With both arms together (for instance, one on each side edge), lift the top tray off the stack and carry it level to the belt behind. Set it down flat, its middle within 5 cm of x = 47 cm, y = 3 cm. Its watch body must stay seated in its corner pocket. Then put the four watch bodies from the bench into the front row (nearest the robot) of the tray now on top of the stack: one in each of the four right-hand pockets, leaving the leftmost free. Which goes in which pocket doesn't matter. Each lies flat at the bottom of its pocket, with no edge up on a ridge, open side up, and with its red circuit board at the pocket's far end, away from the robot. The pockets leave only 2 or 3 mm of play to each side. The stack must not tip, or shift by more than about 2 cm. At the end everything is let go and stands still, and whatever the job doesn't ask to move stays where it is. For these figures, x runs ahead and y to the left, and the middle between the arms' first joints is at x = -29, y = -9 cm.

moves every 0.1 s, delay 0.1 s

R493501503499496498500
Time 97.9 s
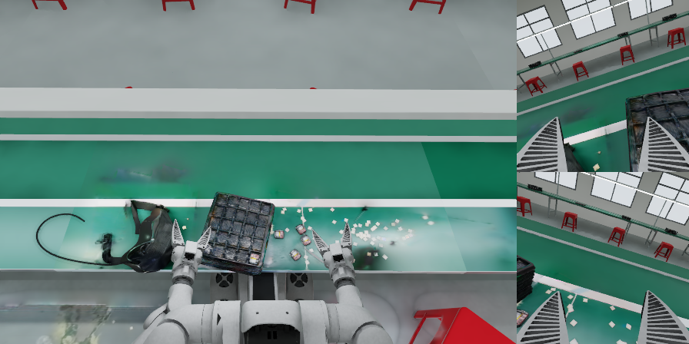C558 R574782366499535594595471512119e551745203 L441779367497534594595530492119e392719224

R487502507497493496500
R479502512496488494460 L500501501499500500460
R472501515495485492460 L500501502499500500460e507508493
R470501516495483491460 L500501503499500499460e508510492
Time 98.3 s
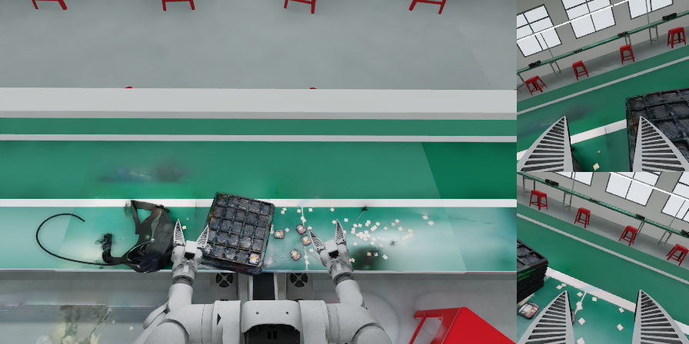C558 R567784368490541591591466525086e558752207 L441779367498535594595530491087e392720224

R468500516495482492466 L499501503499500499466
R470500515495483491475 L500502503498500499475
R471499515496483491500 L501502504497500499500
R471499513496483491500e547528561 L501502505497500499500
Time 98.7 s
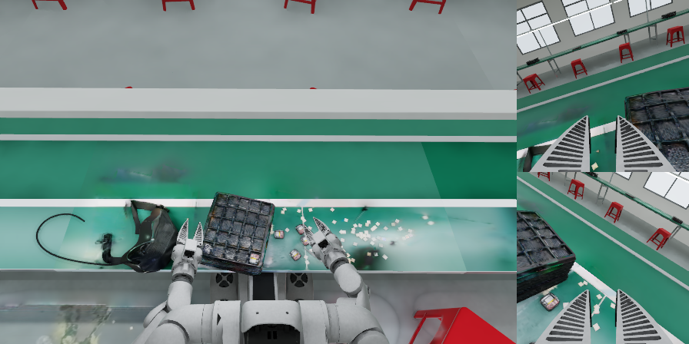C558 R553786373473551582577461549038e577767224 L441780368498537593596528491038e394723223

R473501512496484490500 L501501506497501499500e503511500
R474500512496484490500 L502502506497501499500e503512501
R476500512496484489500 L501502506497500498500
R478500511497484488500 L501503507497500498500
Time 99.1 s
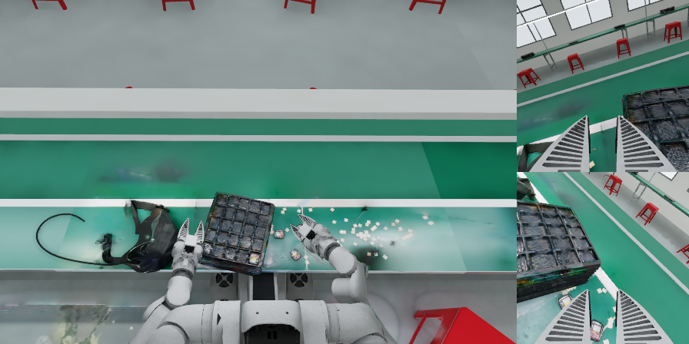C558 R540789376461561569558458570039e595774249 L441781370499541591596526489039e394726224

R480499512498484488500e533491571 L502503508496501498500
R480499510499484488500e528485568 L502503509496501498500
R482498511500485487500 L503503509496501498500e492508518
R483499509500486487500 L502504509495501498500e491507522
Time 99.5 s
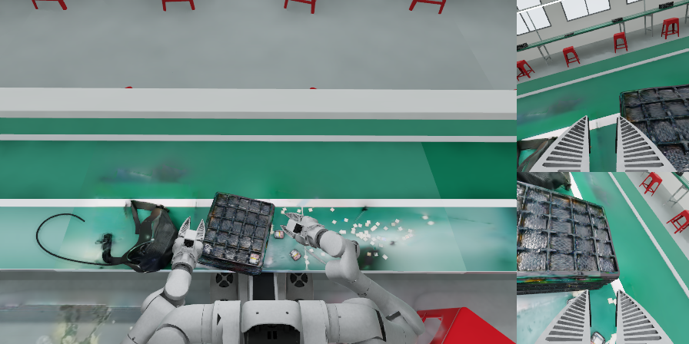C558 R527792376457572554529454584039e609769279 L442783373502547588597521486039e393732229

R486495511501486487500 L502506510495501499500
R487494511503486486500 L502506510495501499500
R489493512504486486500e511464557 L502506510495501498500
R491491513505487487500e508462552 L501505511495501498500
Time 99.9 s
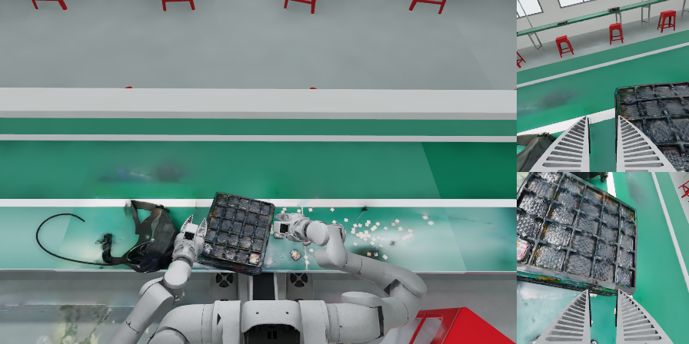C558 R520794375459580544504453588039e613761298 L444786375505554584597517484039e391735236

R492490513506487487500 L501505510495500498500e490502527
R492490511507487487500 L502505510495500499500e490498528
R491490509507486487500 L503507509495501499500
R491492507507486487500e497465536 L504508507494502498500
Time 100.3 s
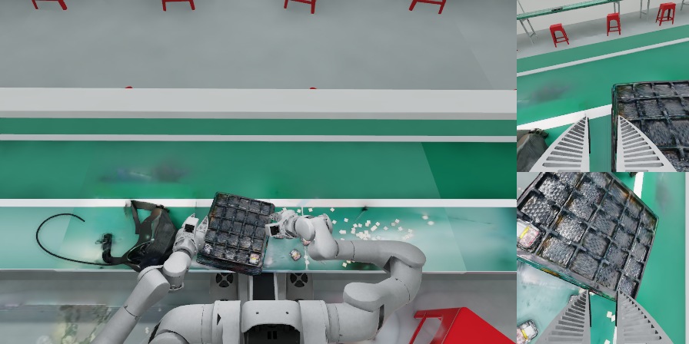C558 R516795375467585541478451584039e614749315 L445789378507560580598512482039e388736246

R492492506508486487500e496463534 L503508506494501498500
R494489508509486488500 L502507506495501499500
R495491506509486487500 L503507505496501499500
R497494503508487486500e488456533 L503508504496500499500
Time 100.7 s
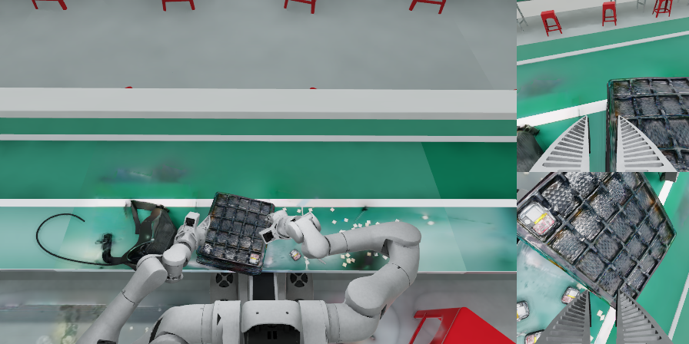C558 R514796374475588541452452573039e612736327 L447793381510566575598507480039e385735254

R496489507509488487500 L503508503495500498500
R496490507510488487500 L503505504496501498500
R497494503509487486500 L502504504497501499500
R497494502508488486500 L504505502497501499500e495488512
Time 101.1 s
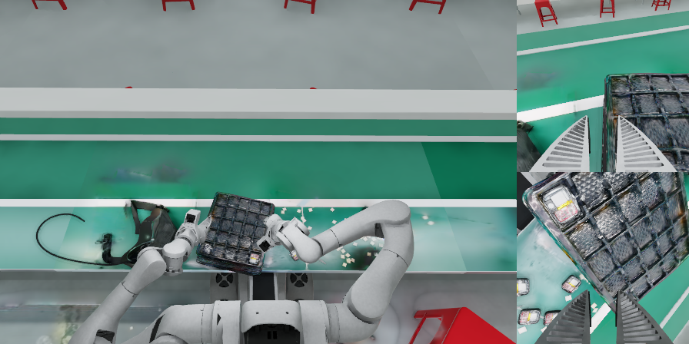C558 R513797372485588545431457559039e605720339 L448796382512570570598504479039e384733259

R497495501508488485500 L503505502497500499500e495486512
R498498499507489484500 L503506500497500499500
R498499499507489484500 L502504500497500499500
R497501498506489484500 L502503501
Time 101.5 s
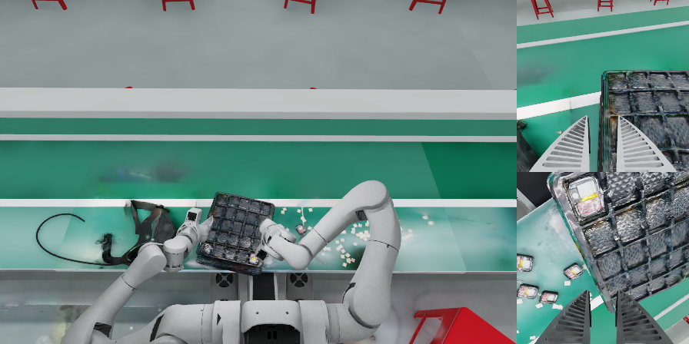C558 R513797371495586552415469543039e589705349 L449798382514573567598501478039e383729264

R497502497505489483500 L501502502498500499500
R498501499503493490500 Le498491504
R498501499502495492500 L500501501e498491502
R499503498502495491500e468485500 L501501499
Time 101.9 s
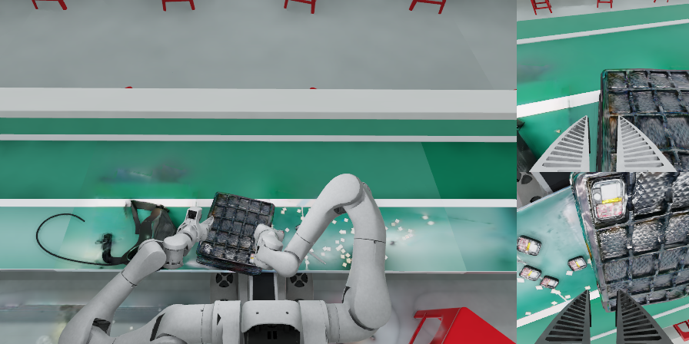C558 R512799370504583556406483531039e572695352 L450799382514574566598500478039e382727266

R497503498502494490500e464483498 L501501499
R496501500502495492500
R495501499502495493500 L501501500
R497502498501496493500
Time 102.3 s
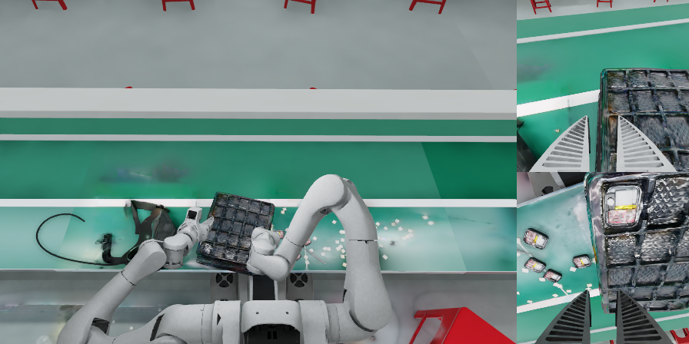C558 R512800369510581558403494525039e561691352 L450799382515574566598500478039e382726266

R499502498501497494500
R499500500501498497500e485490496
Re490490497 Le499495502
R498497502 Le499495502
